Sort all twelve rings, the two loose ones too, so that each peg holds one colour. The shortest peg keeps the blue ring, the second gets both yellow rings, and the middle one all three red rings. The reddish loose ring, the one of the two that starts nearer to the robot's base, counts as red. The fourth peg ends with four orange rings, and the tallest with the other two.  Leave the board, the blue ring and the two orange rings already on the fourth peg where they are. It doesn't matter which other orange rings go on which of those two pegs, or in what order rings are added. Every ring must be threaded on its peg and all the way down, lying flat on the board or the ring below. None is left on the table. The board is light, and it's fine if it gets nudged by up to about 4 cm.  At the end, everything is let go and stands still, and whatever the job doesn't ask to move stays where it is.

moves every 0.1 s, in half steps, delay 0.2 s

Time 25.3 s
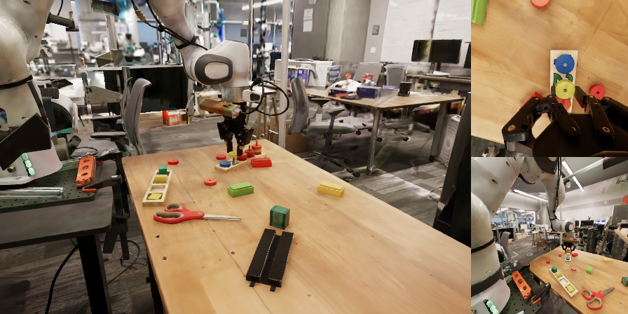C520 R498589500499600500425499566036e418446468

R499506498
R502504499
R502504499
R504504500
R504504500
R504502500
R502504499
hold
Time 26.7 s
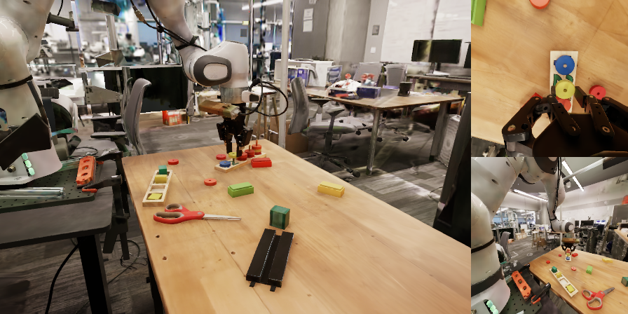C520 R498590500499600500425499567036e418446468

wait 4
R504502498
R504504498
R504508500
R503514501
R505516502
R505518502
R507518501
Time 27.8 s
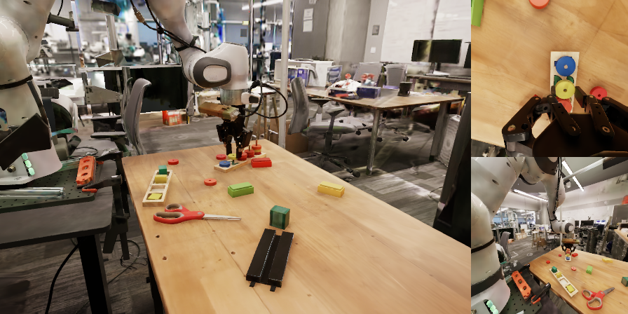C520 R498591500499600500425499567036e418447468

R508518503
R508514503
R508508503
R505502502497500499515
R505500502497500499515
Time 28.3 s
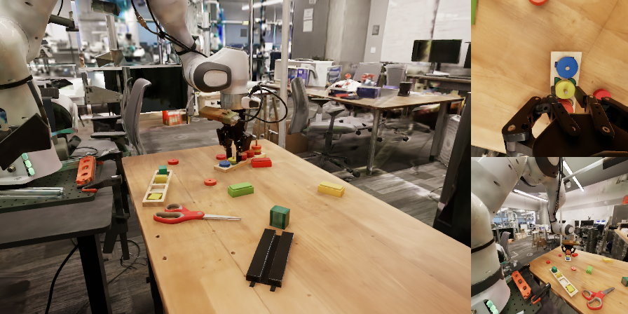C520 R498595500499600501426499567036e420448469

R505498502497500499515
R505500502497500499507
hold
hold
hold
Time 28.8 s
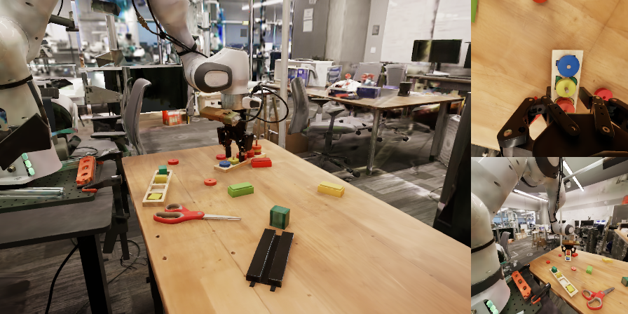C520 R499595500500600500425500566051e420449469

hold
hold
hold
hold
hold
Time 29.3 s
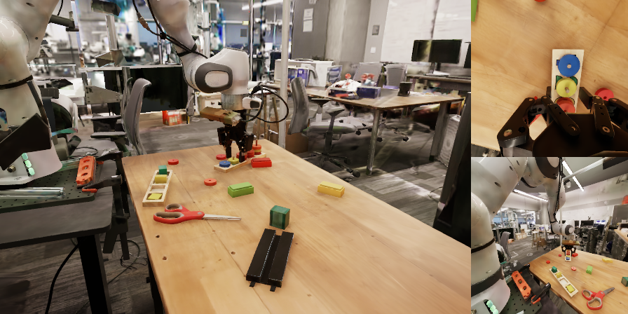C520 R499595500500600500425500567051e420449469

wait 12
R495486498
R492474497
R501452506
R508432516
R514440524
R516456528502498499500
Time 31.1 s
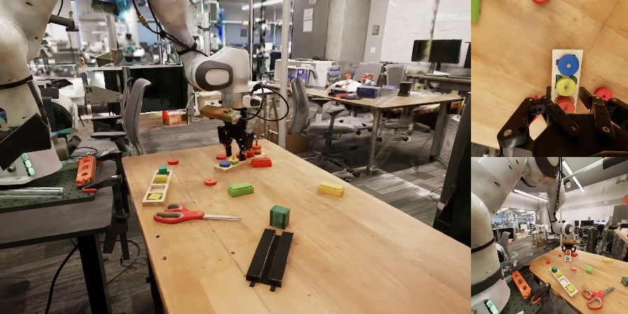C520 R499593500500600499426500567051e420448469

R513476527
R511492523
R509498520
R511502519
R511508519
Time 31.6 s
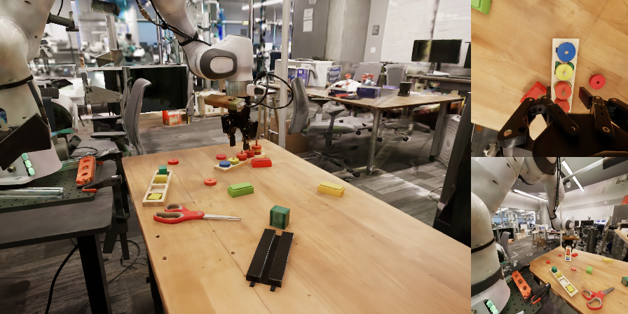C520 R503585504500600499425501566051e418446470

R511514519
R509514518
R507512514
R505510511
R503506507
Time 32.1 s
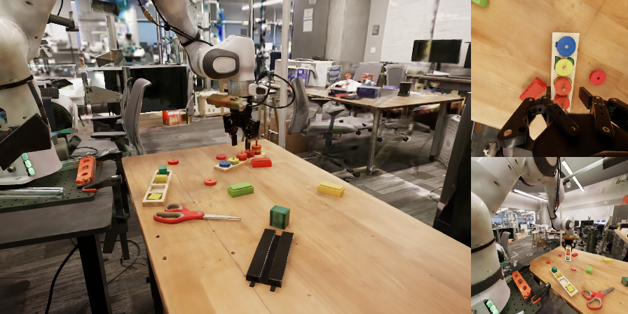C520 R504586506500600499425501566051e418447471

R503504505
R501504506
R501504506
R500504504
hold
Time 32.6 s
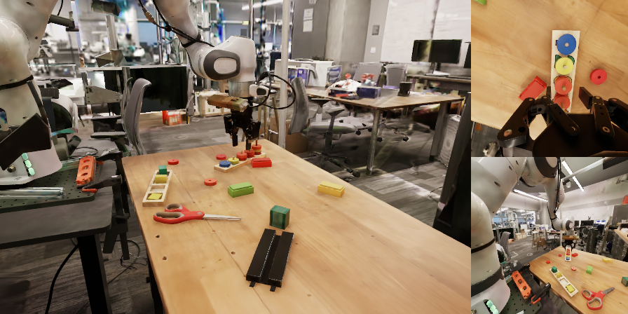C520 R504586507500600499425501566051e419448471

hold
hold
hold
hold
hold
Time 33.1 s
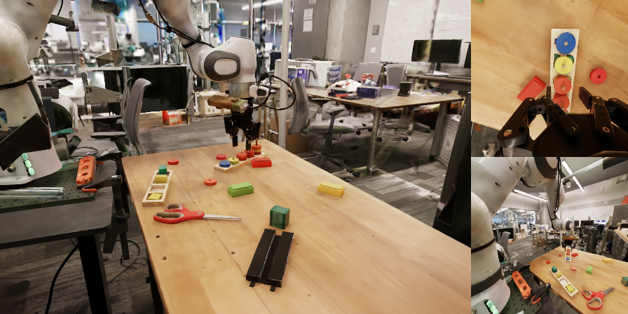C520 R505587507500600499425500566051e419449471

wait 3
R500506500
R500514500
R500514500
R501518502
R503518501
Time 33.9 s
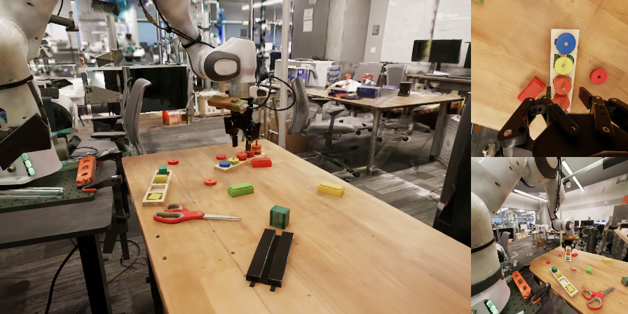C520 R504588507500600500425500566051e420449471

R505520502
R508518503
R508518503
R510518502
R510514502
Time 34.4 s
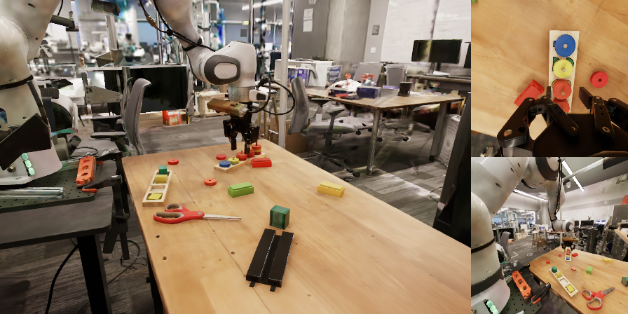C520 R503590507498600499425499566051e421450471

R512510503
R512506503
R512504503
R512504503
R510504502
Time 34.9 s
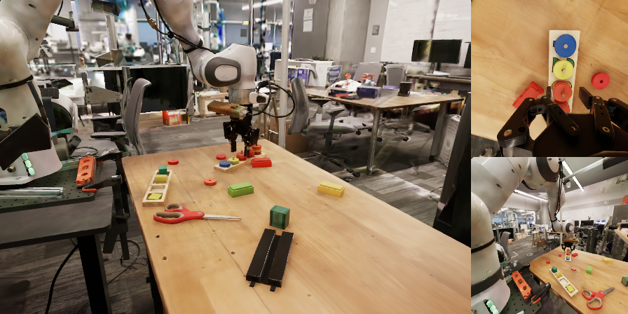C520 R503592507497600499425499566051e422451471

R507504501500500496474
R504504500501500497474
R502502499499500498477
R501500497499500498485
R499500498500500500489
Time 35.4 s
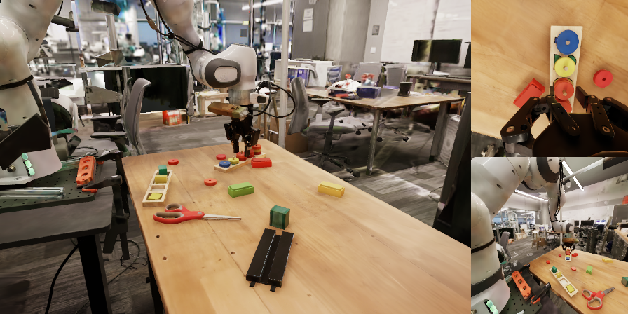C520 R504592507499600500425499566038e422452472

R498500496498500501489
R498500496498500501489
hold
hold
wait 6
R495488498
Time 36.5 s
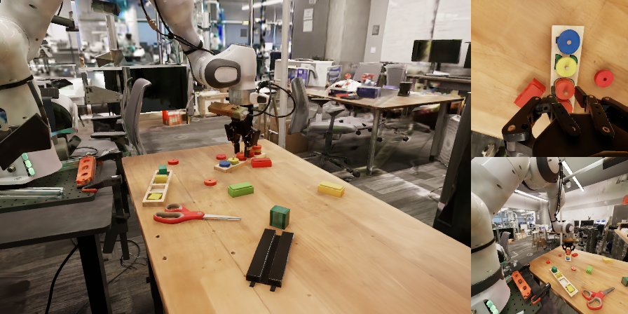C520 R505592507500600500425500566036e422451472

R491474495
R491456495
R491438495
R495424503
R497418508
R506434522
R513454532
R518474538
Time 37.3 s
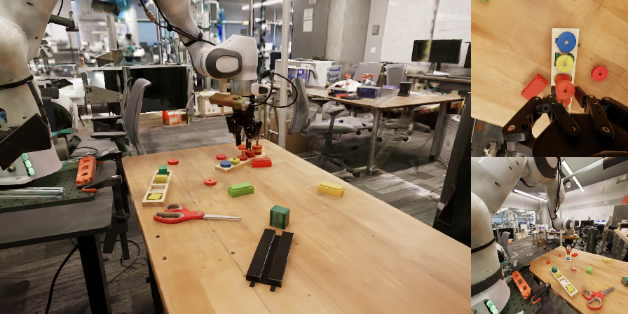C520 R506584507501600499425501566036e419448471

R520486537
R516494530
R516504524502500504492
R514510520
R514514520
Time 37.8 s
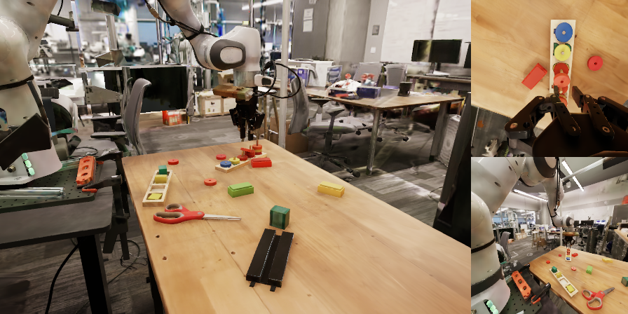C520 R509579512501600499425501566026e418448472

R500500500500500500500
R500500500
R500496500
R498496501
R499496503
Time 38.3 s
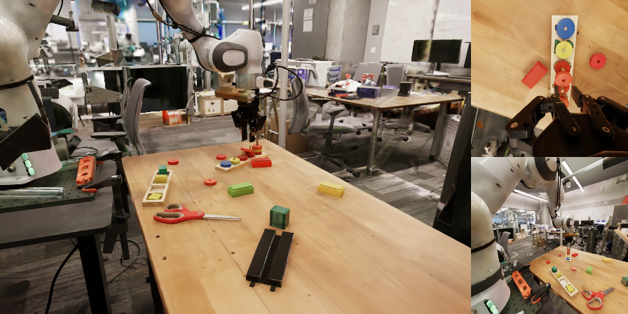C520 R510581512501600498425502566025e420450473

R499496503
R496498502494500507525
R496500502488500512525
R496504502479500521523
R500508504474500528515
R504514509472500529508
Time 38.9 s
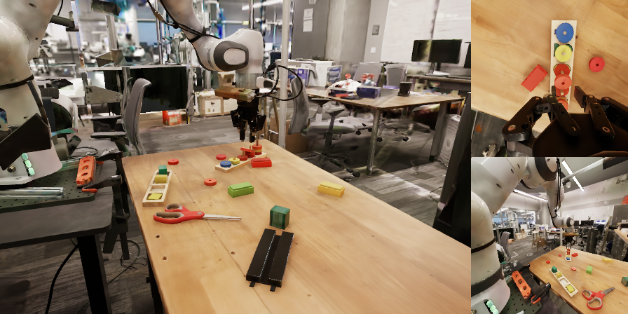C520 R509581511497600495425501566038e420451474

R509518509472500529500
R513520509477500522500
R515518508482500518500
R515512508490500511500
R512506507494500507500
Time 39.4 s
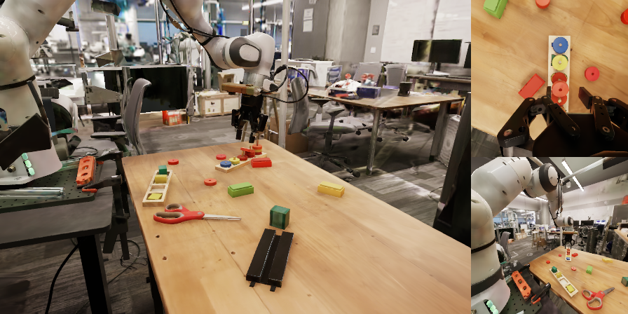C520 R507582511481596477425500566050e424459480

R510502506
R505498506
R503498505
R501498506
R501498506
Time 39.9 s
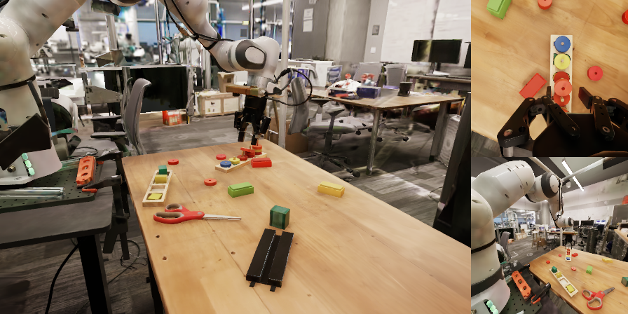C520 R508584511478594474425501566050e427465482

R501500506
R500502504
hold
hold
hold
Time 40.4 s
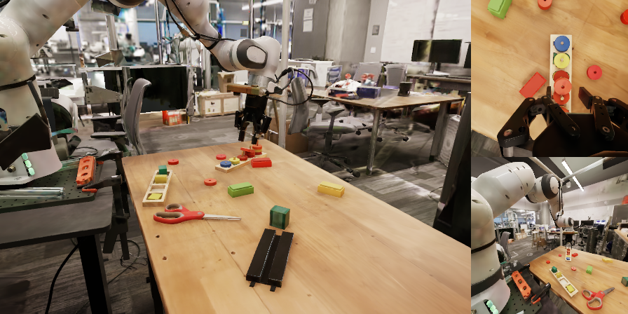C520 R509583511477594473425501566050e427466483

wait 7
R496506500
R496512495
R496514495501502502500
R495520494
R495522494
R497524493
R497522493
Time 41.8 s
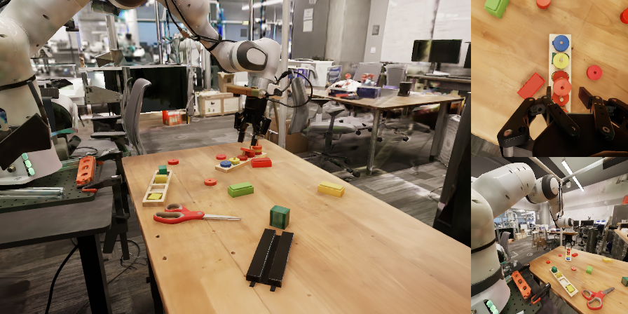C520 R508585511476594474425500566050e428467483

R499522494
R502518495
R503514496
R504510498
R504508498
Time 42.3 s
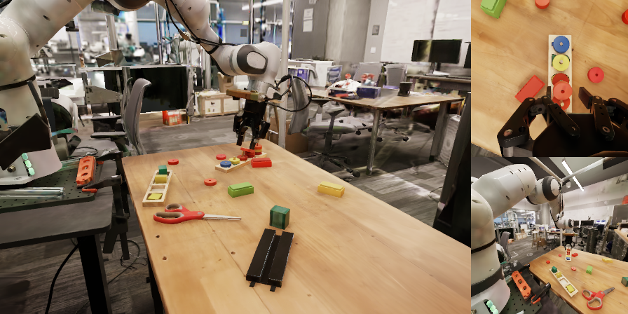C520 R507587510475593473425499566050e428468483

R504508498
R504508498
R504508498503500496474
R504508498503500496474
R502504499502500499476
R500500500502500499485
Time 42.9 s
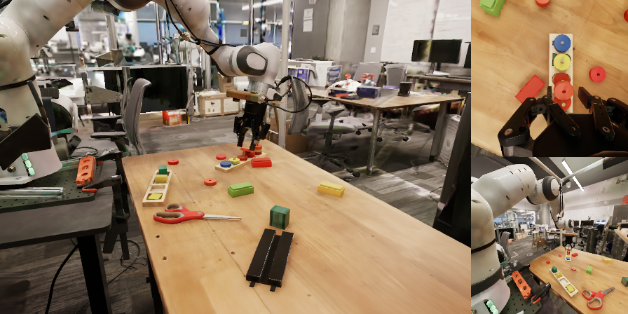C520 R508588510476593474425499566044e428468482

R498500501500500500489
R498500501500500500489
R497500499500500500489
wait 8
R492488497
R486476493
R488460494502500499490
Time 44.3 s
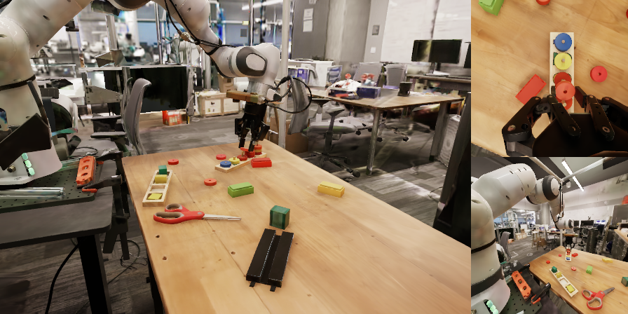C520 R508589510476594474425499566036e428467482

R494446496503500496490
R504440505514500487490
R510442511525500479490
R514458515532500474490
R512470516530498475490
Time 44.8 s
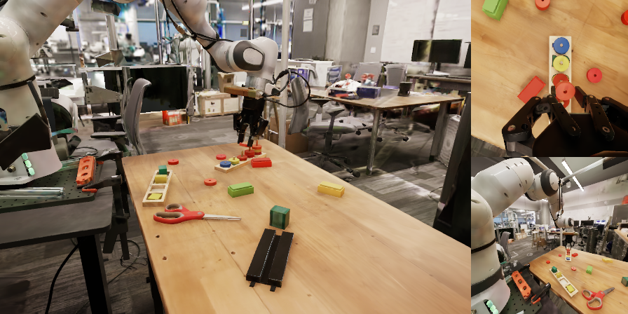C520 R507584510480595478426500567036e426462480

R509482514525498479490
R504494513521496483490
R503502512517496485490
R504506509515496486490
R505502506511498490490
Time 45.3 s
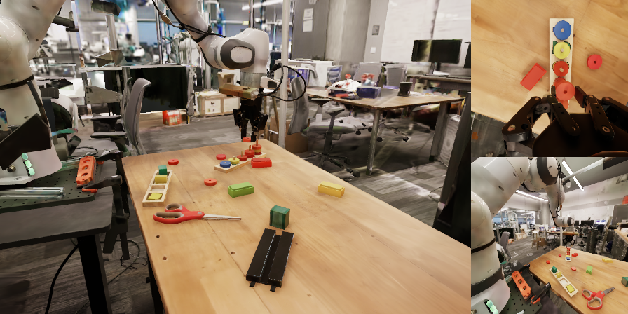C520 R510581513494600494426499567036e422453475

R506500504508498494490
R509500505505496497490
R510498506
R511494508
R512494507
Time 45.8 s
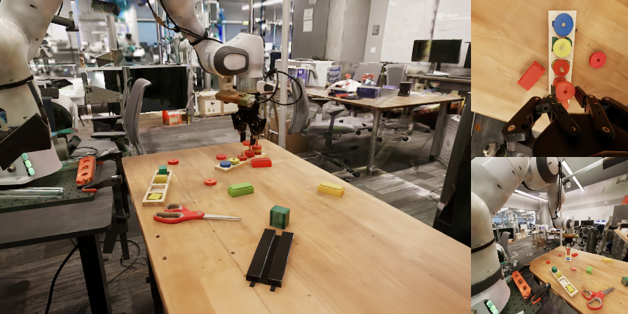C520 R510584513499600500426499567036e421452473

R512494507
R512494507
R512494507
R512494506
R511494504
R510496502
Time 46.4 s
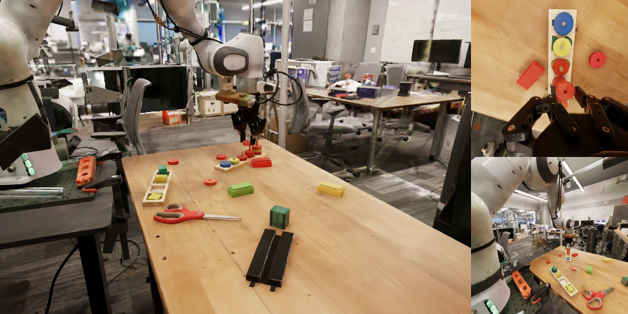C520 R510584514499600501425499566036e421452473

R505498502
hold
hold
R498504501
R498504501
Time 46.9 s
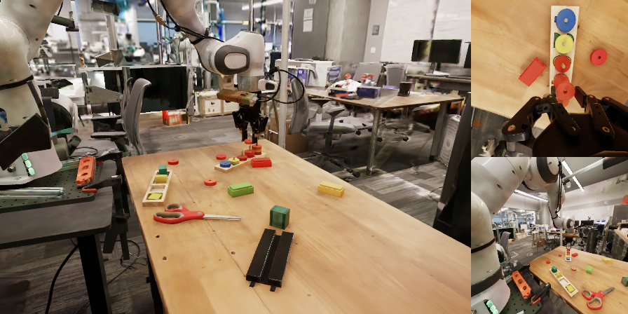C520 R511583514500600501425499566036e422452473

R500504500
R500504500
hold
hold
hold
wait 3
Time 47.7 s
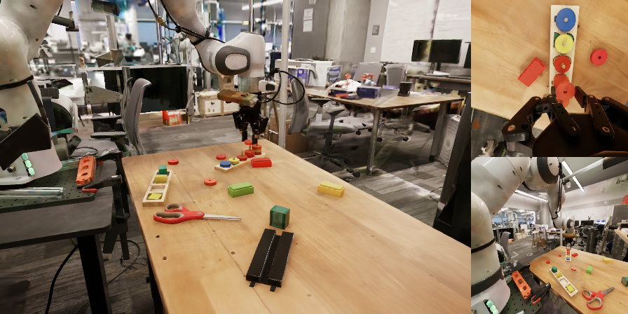C520 R512584514499600501425499566036e422452473

hold
R500502500
R500504500
R502506499
R504508500
R504510500
R504510500
R504508500
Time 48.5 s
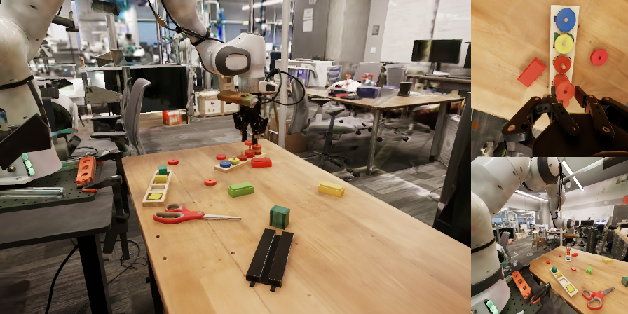C520 R511584514499600501425498566036e422453473

R504504500
R502504499
R502504499
R502504499
R502504499
R502504499
R502504499
R502504499
R502504499
R504504498
R504504498
R504504498
R504504498
R504504498
R502504499
R502504499
R502504499
R502504499
R502502499
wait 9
R503502496
R503502496
R503502496
R503502496
R503502496
R503502496
R503502496
R503502496
R503502496
R503502496
R505502496
R504502494
R504502494
R504502494
R504502494
R504502494
R504502494
R504502494
R504502494
R502502495
R504502494
R506502493
R504502494
R503502496
R503494501
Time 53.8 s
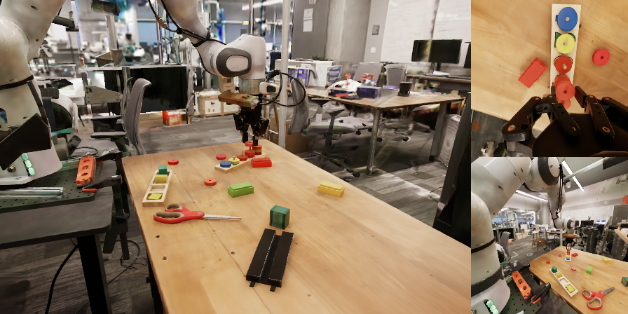C520 R512585514499600501425499566036e423454473

R504486503
R504484503
R501486502
R496488502
R494490501
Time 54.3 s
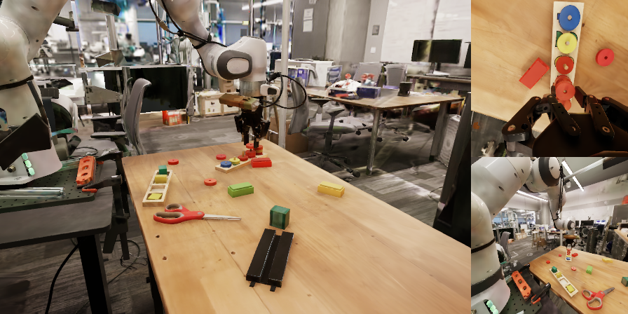C520 R513586513499600501425499566036e424454473

R493492499
R491494500
R490496498
R490498498
R489500496
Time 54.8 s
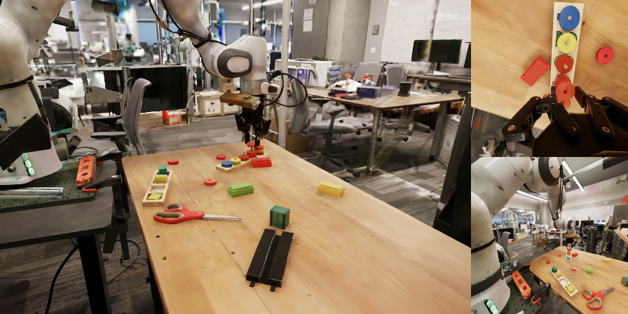C520 R514585514500600501425499566036e423454473

R491500495
R494500496
R496500497
hold
hold
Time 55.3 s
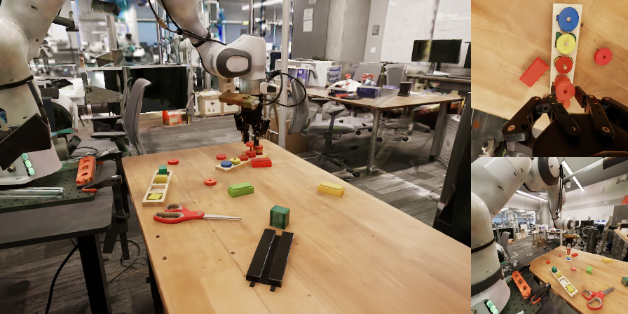C520 R513585514500600501425499566036e423454473

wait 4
R501502502
R501504502
R501504502
R501504502
R501504502
R501504502
R501504502
R501504502
R503504501
R503504501
R503504501
R503504501
R503504501
R503504501
R504502503
R504502503
R504500503
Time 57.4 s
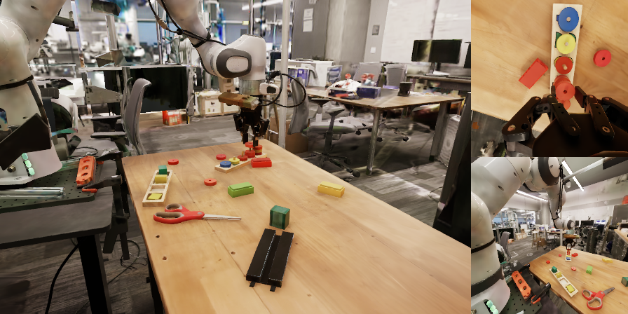C520 R512586514499600501425499566036e423454473

R504500503
R504500503
R504500503
R504500503
R504500503
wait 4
R502502499
R500504500
R501508502
R501512502
R503516501
R504518503
R504520503
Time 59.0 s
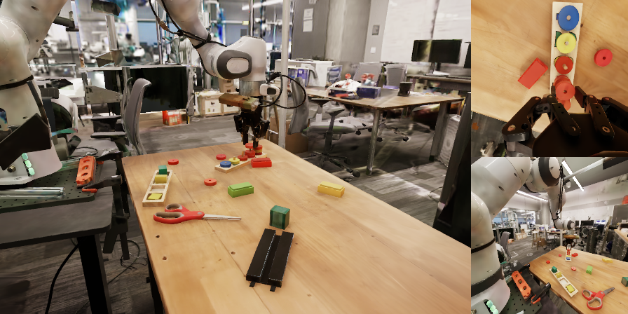C520 R512587514499600501425498566036e424455473

R505520502
R505514502
R505508502
R507504501500500496515
R505500502500500496515
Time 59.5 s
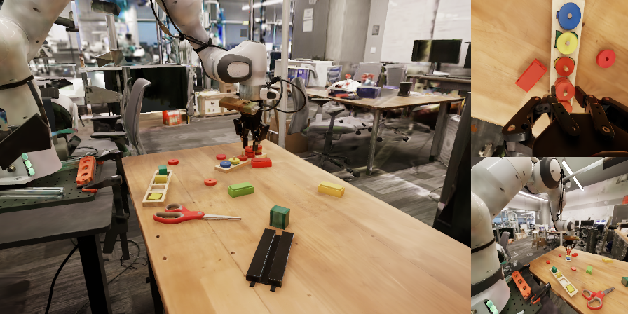C520 R512590514498600501425498566036e425456473

R504500500499500498515
R502500499499500498507
hold
R500502496
R498502496
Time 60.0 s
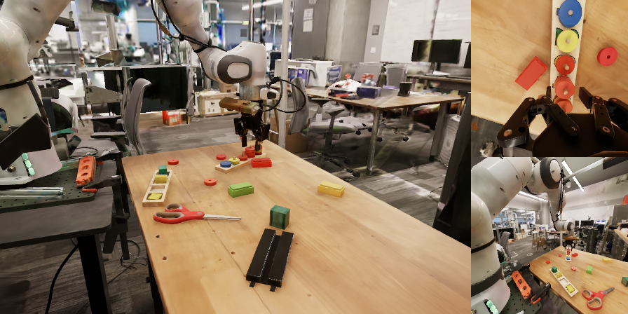C520 R513590515499600501425499566051e425457474

hold
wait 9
R496484497
R494472496
R503448507
R513426518
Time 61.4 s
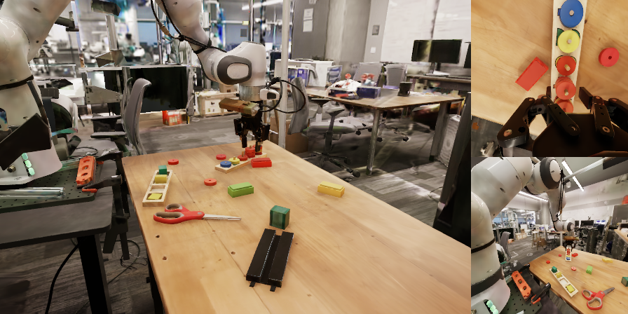C520 R513590514500600501425499566051e425457474

R517440527499502503500
R516460530
R514482529498502505500
R511498523499502507500
R513506518497500508500
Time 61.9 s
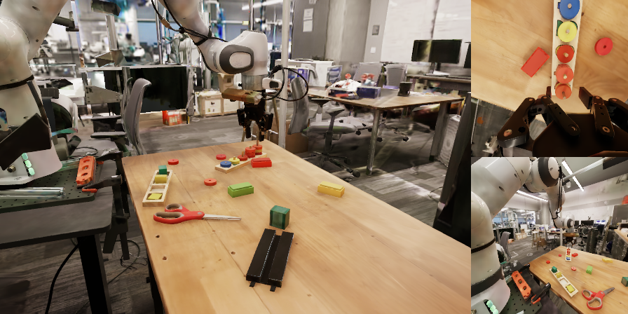C520 R516582518502600501425501566051e423454475

R513510514497500508500
R512514512498500505500
R511516508498500505500
R507518506498500505500
R506514504
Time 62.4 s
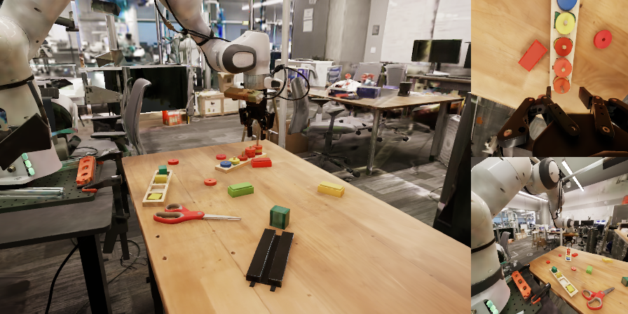C520 R518582521502600501425501567051e424456476

R506508504
R506504504
R506500504
R505500502
R505500502
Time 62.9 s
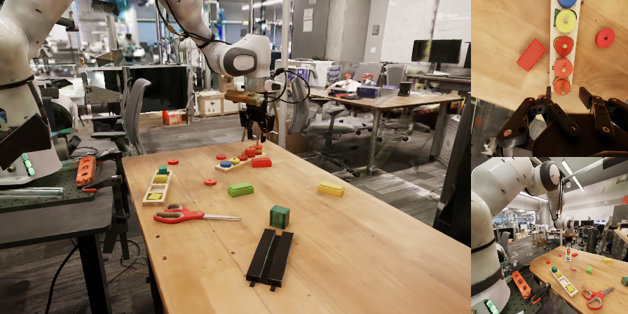C520 R518584521501600501425501567051e425458476

hold
hold
hold
hold
hold
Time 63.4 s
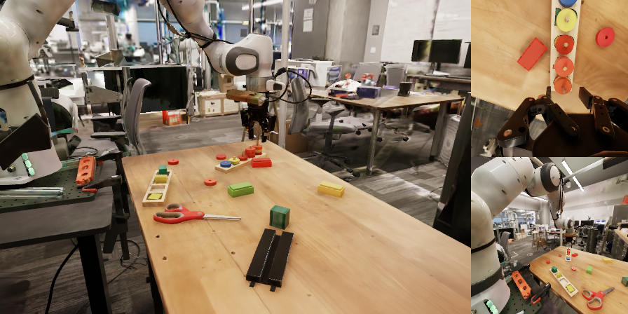C520 R519584521500600500425500567051e426459477

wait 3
R497506499
R498514501
R498514501
R498518501
R501518502
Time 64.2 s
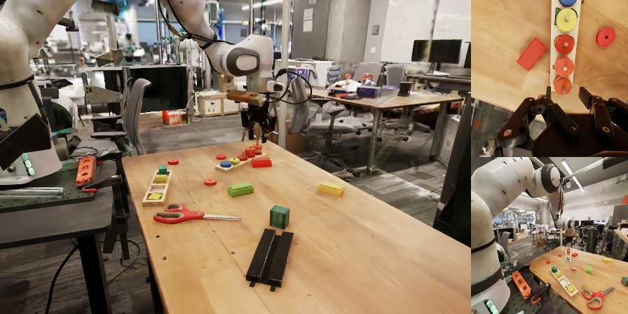C520 R519585521499600500425500567051e426460477

R503520501
R505516502
R508516503
R509518505
R509514505
